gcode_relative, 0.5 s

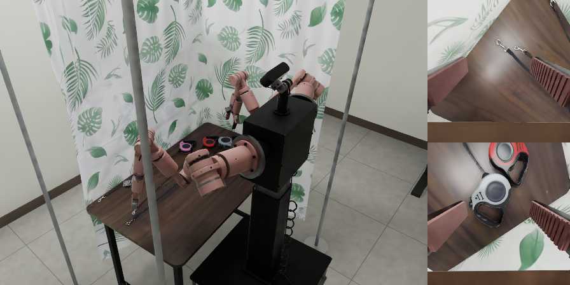R 422 -363 149, 21 1 -98, 84 -51 17, 81. L 382 438 178, 28 -1 -96, 63 -75 20, 81. Camera -590 1210 1295, 48 -67 -56, -81 -58 0

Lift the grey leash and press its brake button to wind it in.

T1 G91 G1 X-45.5 Y2.9 Z-57.3 A-0.9 B10.8 C-9.0 S80.7
